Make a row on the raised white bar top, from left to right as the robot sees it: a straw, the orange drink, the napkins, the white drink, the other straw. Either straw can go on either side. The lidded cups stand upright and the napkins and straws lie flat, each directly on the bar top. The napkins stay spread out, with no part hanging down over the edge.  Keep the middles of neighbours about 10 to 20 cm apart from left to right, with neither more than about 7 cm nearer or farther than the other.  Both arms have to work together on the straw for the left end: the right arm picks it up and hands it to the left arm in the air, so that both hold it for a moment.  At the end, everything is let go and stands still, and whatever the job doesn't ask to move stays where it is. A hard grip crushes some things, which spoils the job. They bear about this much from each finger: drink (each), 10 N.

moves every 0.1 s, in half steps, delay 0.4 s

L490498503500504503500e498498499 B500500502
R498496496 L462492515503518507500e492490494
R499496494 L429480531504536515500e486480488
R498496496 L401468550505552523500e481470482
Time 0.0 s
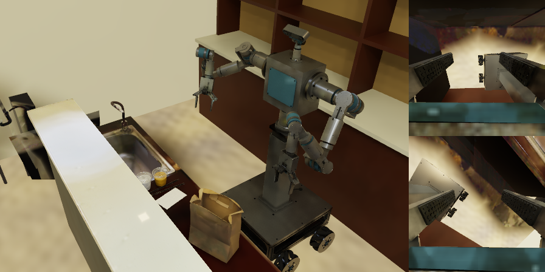C535 R500810762485597483405491529093e508785820 L599820589496600500445498584092e647789598 E500534

R498496496 L383456571509562529500e476462478
R498498496 L375440593510570534500e473454476
L380428613510574537500e474448474
L391418629510576537500e474442474
L405410636511574540500e476440475
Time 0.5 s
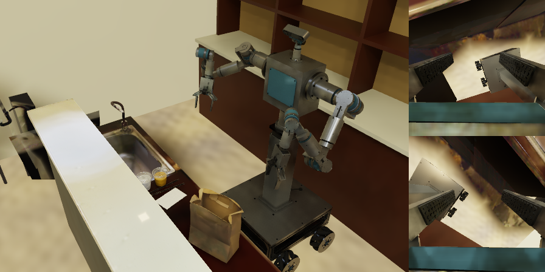C535 R499810762486597483405491529093e508785820 L581814597483598507476489597092e644784595 E500534

L424404640514568539500e479440478
L441402635515560538500e482442480
L455404625514552535500e486444482
L467412604514540532500e488450486
L478426583513530527500e493462490
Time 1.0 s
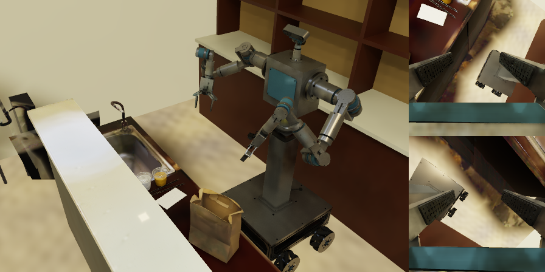C535 R499810762486597483405491529093e508785819 L552792630464586536551486585092e638769589 E500534

L485446558509522519500e493470493
L493468534506512509500e495480497
L498488513e497494500
hold
hold
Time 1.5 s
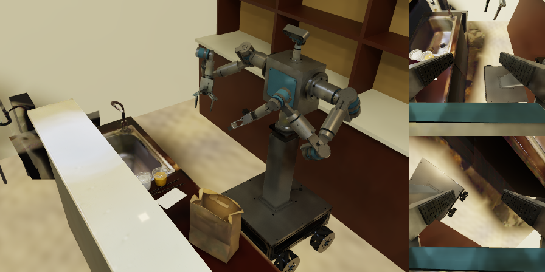C535 R499810762486597483405491529093e508785819 L542770659461569561584499555092e634757585 E500534

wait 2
B505500499
B510500499
B515500499
B518500500
B519500500
B518499499
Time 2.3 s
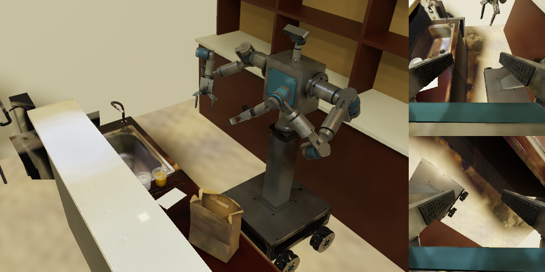C535 R499810762486597483405491529093e507785819 L541767661461567564586501552092e633754584 E500534

B518499499
B518499499
B519499500
B519499499
B519499499
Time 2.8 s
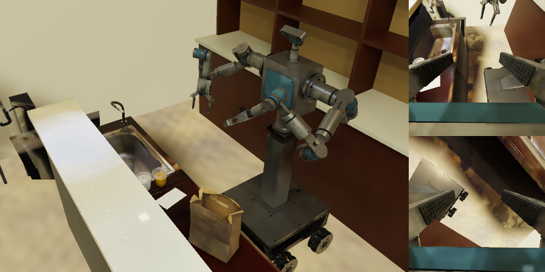C535 R495810758486597483405491529093e503785816 L537767658461567564586500552092e629754581 E500534

B519499499
B519499500
B519499499
B519499499
B519499499
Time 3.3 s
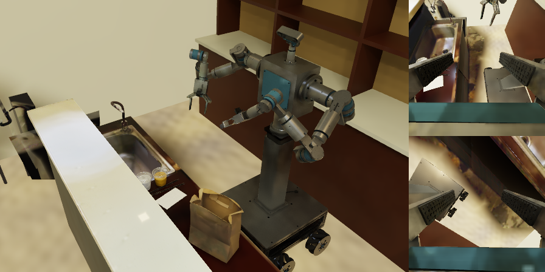C535 R490810755486597483405491529093e498785813 L532767655461567564586500552092e624754578 E500534

B518499499
B518499499
B518499499
B519499499
B519499499
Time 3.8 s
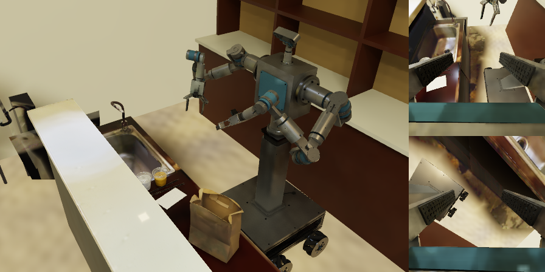C535 R485810752485597483405491529093e494785809 L527767651461567564586500552092e619754574 E500534

B519499499
B519499499
B519499500
B519498499
B519498499
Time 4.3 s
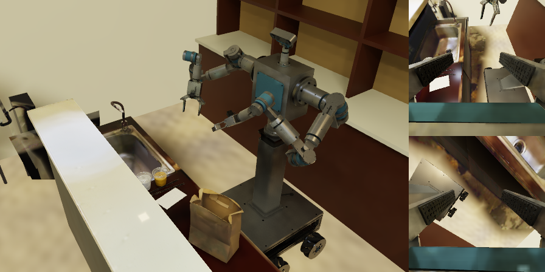C535 R481810749485597483405491529093e489785807 L522767648461567564586500551092e614754571 E500534

B519498499
B518499499
B518499499
B518499499
B519499499
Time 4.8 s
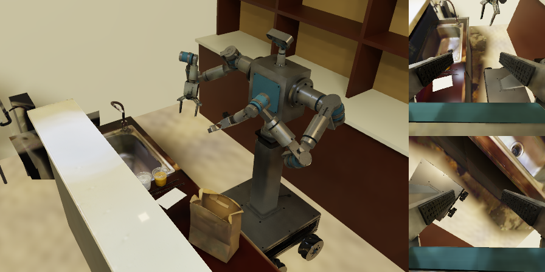C535 R476810746485597483405491529093e484785803 L517767645461567564586500551092e609754568 E500534

B519499499
B519499499
B519499499
B519499499
B519499500
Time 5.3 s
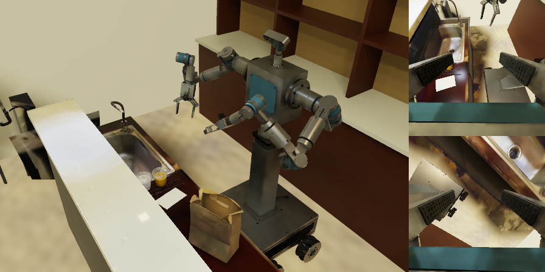C535 R470810742485597483405491529093e479785800 L512767642462567564586500551092e603754564 E500534

B519499499
B519499499
B519499499
B518499499
B518499499
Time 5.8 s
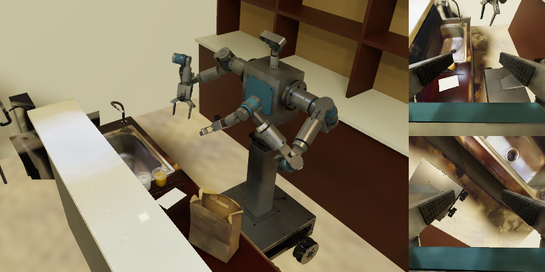C535 R465810739485597483405491530093e474785797 L507767638462567564586500551092e598754560 E500534

B518499500
B519498499
B519498499
B519498499
B519499499
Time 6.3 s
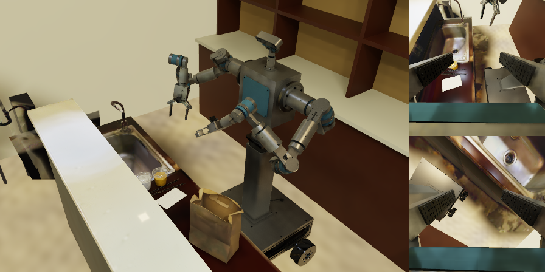C535 R460810736485597483405491530093e469785793 L502767635462567564586500551092e593754557 E500534

B519499499
B519499499
B519499499
B519499499
B518499499
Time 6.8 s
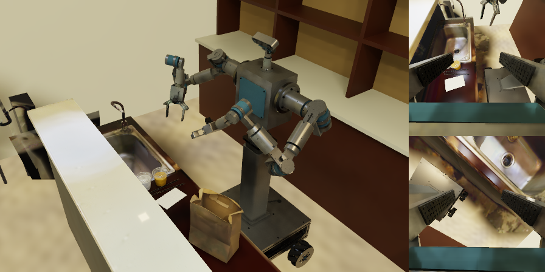C535 R455810733485597483405491530093e464785790 L496767632462567564586500551092e587754554 E500534

B518499500
B518499500
B519499499
B519499499
B519499499
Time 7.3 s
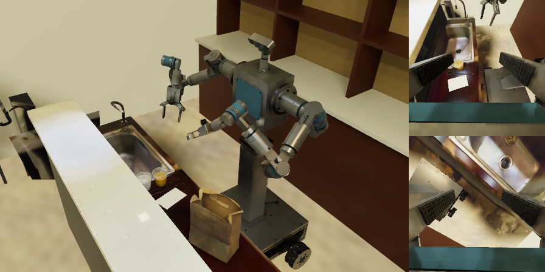C535 R450810729485597483405491530093e460785787 L491767629462567564586500551092e582754550 E500534

B519499499
B519499499
B519499499
B519498499
B519498499
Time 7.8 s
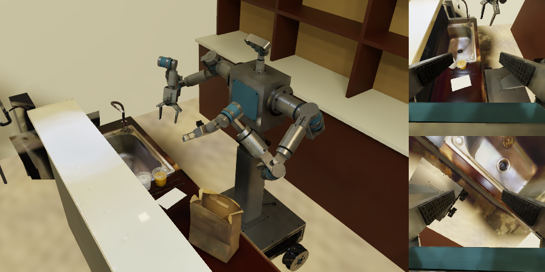C535 R445810726485597483405491530093e455785784 L486767625462567564586500550092e577754547 E500534

B518498499
B518499499
B518499499
B519499499
B514499500
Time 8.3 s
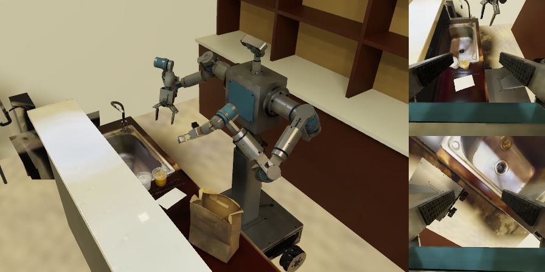C535 R440810723485597483405491530093e450785781 L481767622462567564586500550092e572754544 E500534

B509499500
hold
hold
hold
hold
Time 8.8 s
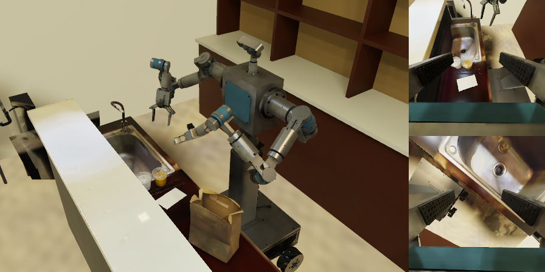C535 R436810720485597483405491531093e446786778 L476767619462567564587500550092e567754541 E500534

R501502496e503502499
R499510480496500499500e507510500
R499522458490502500500e518520502
R501532442487504501500e525528503
R503540429484504501500e533534505
R505546419482504502500e542540507
R505548411478504504500e549546510
R504546406475504505500e557546512
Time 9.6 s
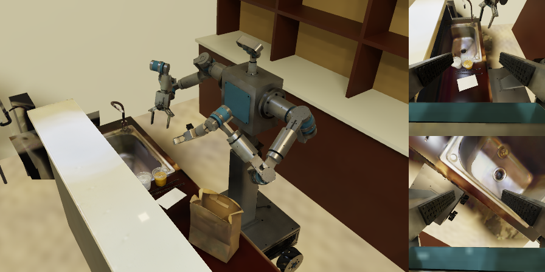C535 R435812715484597479406492532093e446787778 L476767619462567564587500550092e566754540 E500534

R510546407475504505500e561546513
R512544409474506506500e569544516
R517538412474506506500e574542516
R522528418473504508500e577538519
R523518424472502510500e579532523
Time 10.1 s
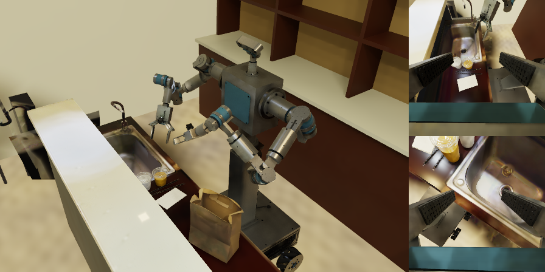C535 R435824692480590462407495537093e458798779 L476767619462567564587500550092e566754540 E500534

R527514436474502509500e576526520
R530504443475504507500e572522518
R531498451478504507500e569516516
R530492460480502508500e562512516
R527490468483500508500e556508517
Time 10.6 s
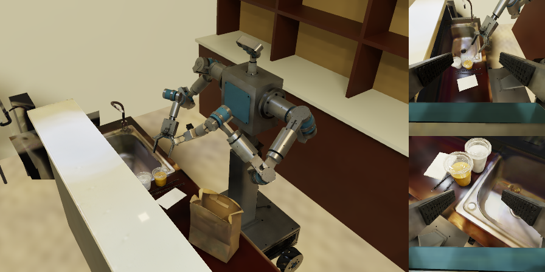C535 R440832667471574439409498542093e479809785 L476767619462567564587500550092e566754540 E500534

R524490475487500505500e544504513
R519492484489500505500e532502510
R510496492493500503500e520500506
R504500498e506500502
hold
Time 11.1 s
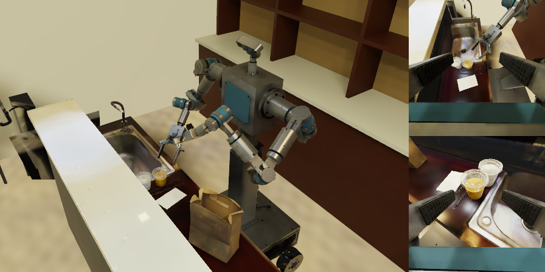C535 R448831656465559427410500543093e496812789 L476767619462567564587500550092e566754540 E500534

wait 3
R496508492
R492516487
R491518484
R491518482
R491518482e510508478
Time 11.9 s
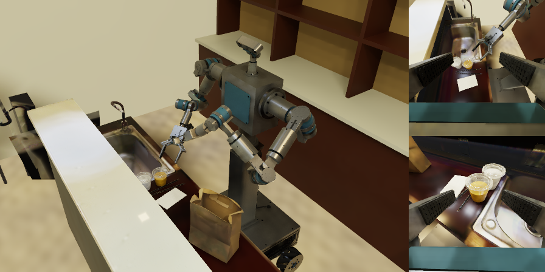C535 R450830654464555425410500543093e500813790 L476767619462567564587500550092e566754540 E500534

R492518483e513508477
R492516483
R491518484
R490518483502502501500
R490516483
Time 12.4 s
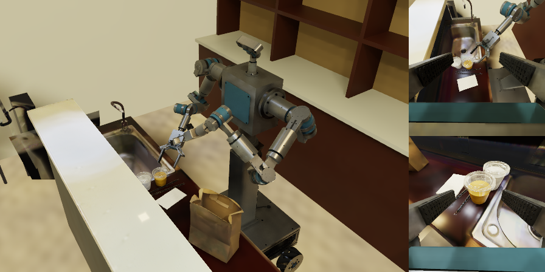C535 R447835649464555424410500543093e501814787 L476767619462567564587500550092e566754540 E500534

R492518483
R491520482
R491516482
R491516482
R491516482
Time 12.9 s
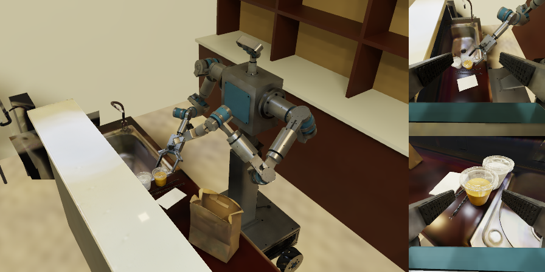C535 R445840645463555425410500544093e501815783 L476767619462567564587500550092e566754540 E500534

R491516482
R492514483500500500494
R491514484500500500494
R495510487500500500490
R495506489500500500493
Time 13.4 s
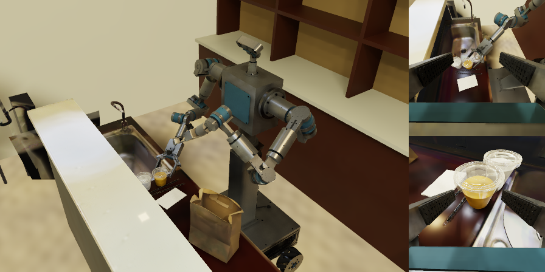C535 R442845640463555425410500544093e500816779 L476767619462567564587500550092e566754540 E500534

R496506492500500500490
R497504493500500500493
R499502497500500500490
R498500499500500500493
R498500499500500500489
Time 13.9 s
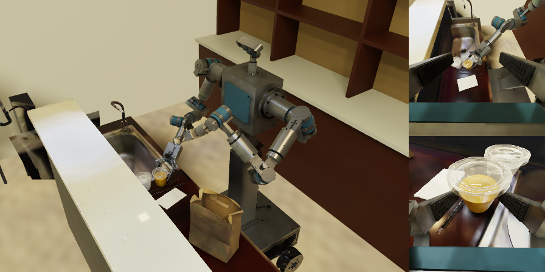C535 R441848637463555425410500544081e500816776 L476767619462567564587500550092e566754540 E500534

R500500500500500500493
R500500500500500500495
hold
R500494500
R500490500
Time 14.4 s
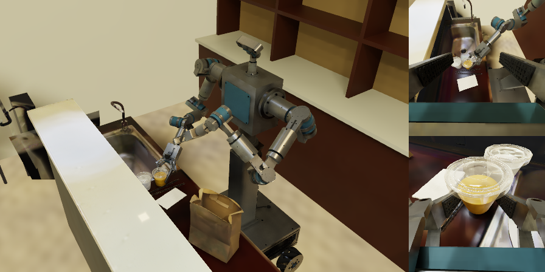C535 R440848636463555425410500544065e499817775 L476767619462567564587500550092e566754540 E500534

R500486500
R500484500
R498480499
R498478499
R500476500
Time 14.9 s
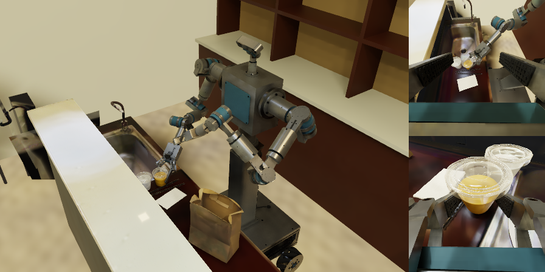C535 R441848636463556426410500544063e499817775 L476767619462567564587500550092e566754540 E500534

R501474498
R498474499
R498474499
R500486500
hold
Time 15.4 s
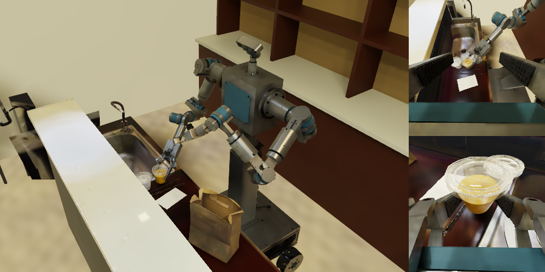C535 R441842636463556426410499544063e498817773 L476767619462567564587500550092e566754540 E500534

hold
hold
R499492494e495500494
R498472482e486500471
R499444466e478500444
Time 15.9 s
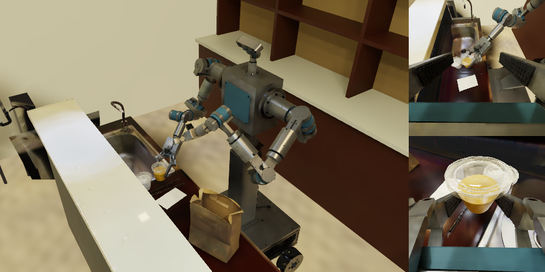C535 R440838636463556426410499544063e497817771 L476767619462567564587500550092e566754540 E500534

R502420455e469496421
R504398452500504500500e463488402
R507384454e459478390
R513374460499504502500e460468385
R519376472499508502500e465460389
R524378480499508502500e468452391
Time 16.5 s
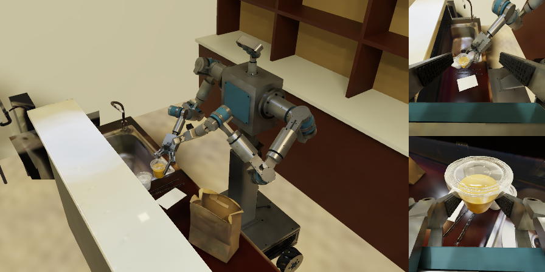C535 R440825629463557426411500545063e492815758 L476767619462567564587500550092e566754540 E500534

R528394490499506502500e475450405
R528412498499504502500e481454424
R523434501498504499500e488462443
R515464503e494478467
R506488502e498492489
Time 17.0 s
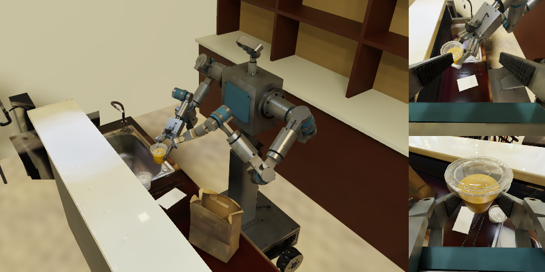C535 R444796621458556429413499550063e483807731 L476767619462567564587500550092e566754540 E500534

R501498498
hold
hold
hold
R493498495e498498499
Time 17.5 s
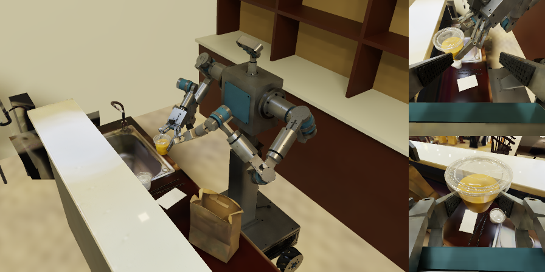C535 R449781621456556429415500553063e480800718 L476767619462567564587500550092e566754540 E500534

R479496481e493492493
R459494465500502500500e487486487
R442492450e485478480
R428490439500504500500e480472476
R418492432e478466473
R409494428499504502500e478462473
R407494427e476460471
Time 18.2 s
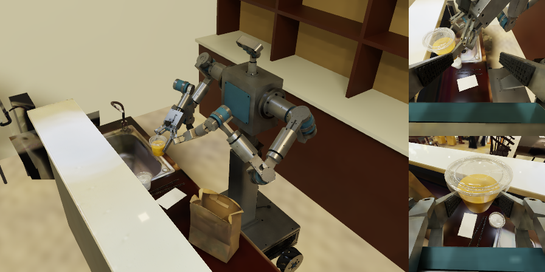C535 R443780615456556430415500553063e478797716 L476767619462567564587500550092e566754540 E500534

R408498430500504500500e477454470
R411502435e479454471
R419506442e481456475
R429508451500502500500e484458477
R441508459e487462479
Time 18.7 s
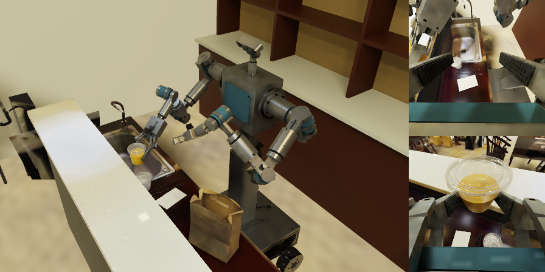C535 R419779597453555431418500557063e472788709 L476767619462567564587500550092e566754540 E500534

R452510467502502501500e490468483
R465506476e492474487
R483502486e496486492
R496502495e499496497
hold
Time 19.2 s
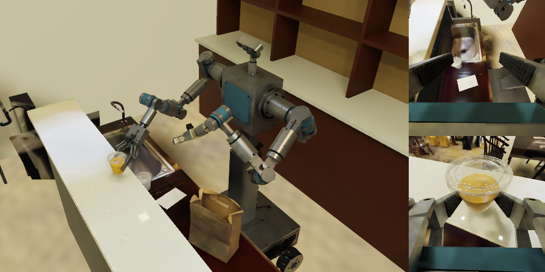C535 R399782583452556433419500558063e467777703 L476767619462567564587500550092e566754540 E500534

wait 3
R493504493
R485508487
R483510486
R485514487
R488518492
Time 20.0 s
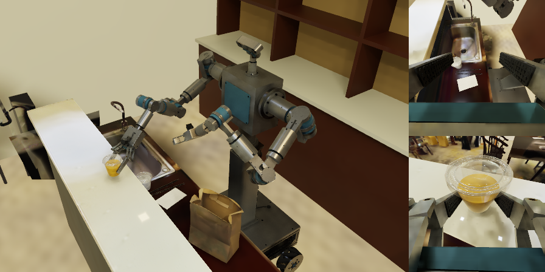C535 R395782580451555433419499559063e466774701 L476767619462567564587500550092e566754540 E500534

R493522495
R498520499
R500518500
R500516500
R500516500
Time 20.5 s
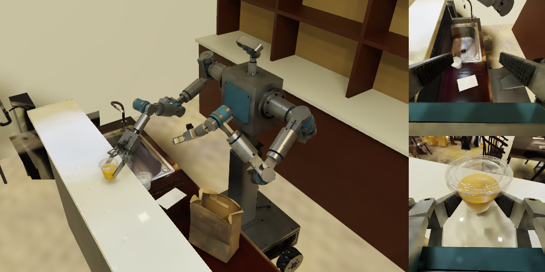C535 R391786577451555433419499559063e466772700 L476767619462567564587500550092e566754540 E500534

R500516500
R500516500
R500510500498502499513
R500502500498502499513
R500500500500500500526
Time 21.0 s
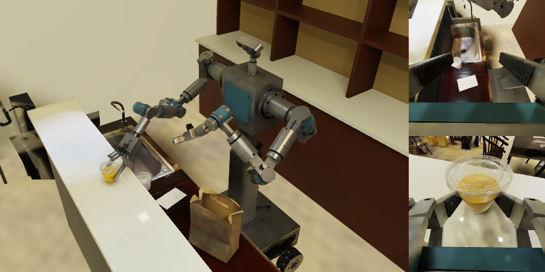C535 R392790577451555433419499559063e467774701 L476767619462567564587500550092e566754540 E500534

R499500502500500500520
R506494509501500498512
R511488515
R512486518
R512486518
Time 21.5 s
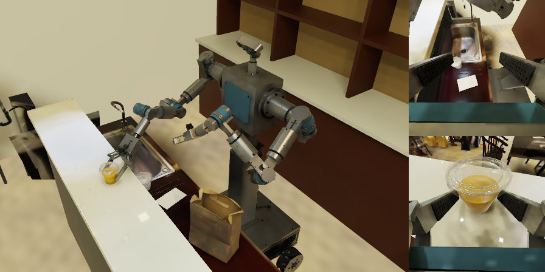C535 R391791577451555432419500559080e467775701 L476767619462567564587500550092e566754540 E500534

R512488518
R512486518
R510484517
R511484515
R511482515
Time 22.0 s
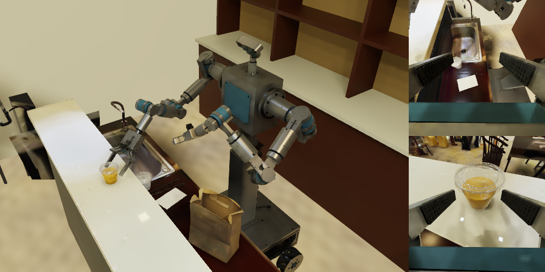C535 R395787580451555432419500559092e467776702 L476767619462567564587500550092e566754540 E500534

R509484516
R509482516
R510480514
R510480514
R508480513
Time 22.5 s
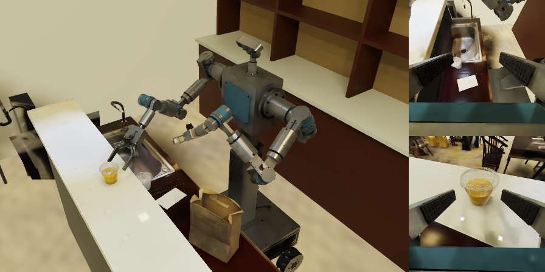C535 R398782584451555432419500559092e467778703 L476767619462567564587500550092e566754540 E500534

R508480513
R510482514
R506490509
hold
hold
